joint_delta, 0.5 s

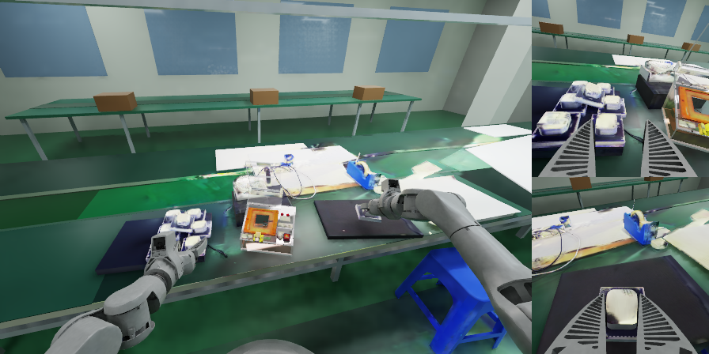R joints -45 -34 -9 -78 47 -48 -15, 609 -416 119, 76 -9 -64, -16 -99 -5, 53. L joints 99 34 2 -128 -46 23 27, 398 276 130, 90 1 -43, 7 -99 12, 82. Base. Camera -118 26 685, 87 0 -50, 0 -100 1

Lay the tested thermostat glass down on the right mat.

R530523452610451577528493 L458483558551572491554500 B500500500
